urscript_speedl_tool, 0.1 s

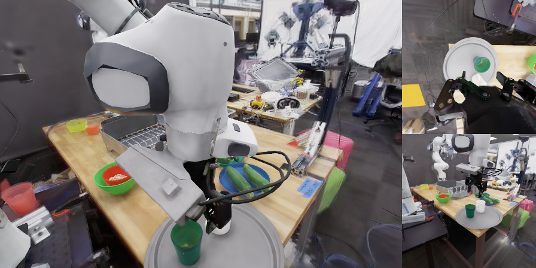R -30 315 283, -8 99 10, -71 -13 69, 88. Camera 497, -2 44 90, 100 5 0

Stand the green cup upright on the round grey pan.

speedl(in_tool([-0.002, -0.002, 0.003, 0.00, 0.00, 0.00]), a=5)
rq_move(0)
